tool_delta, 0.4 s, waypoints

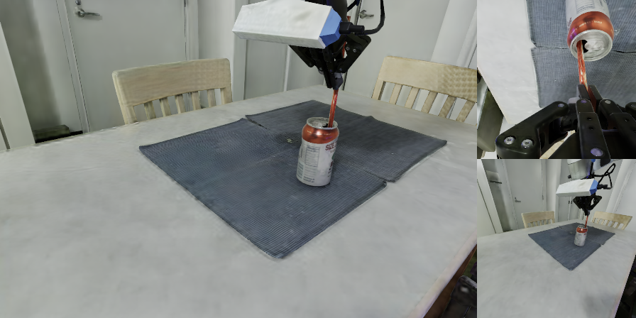R 161 114 511, 43 82 37, -67 2 74, 7. Camera 317, 2 46 89, 100 -4 0

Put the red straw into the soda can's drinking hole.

R531502542498502500494
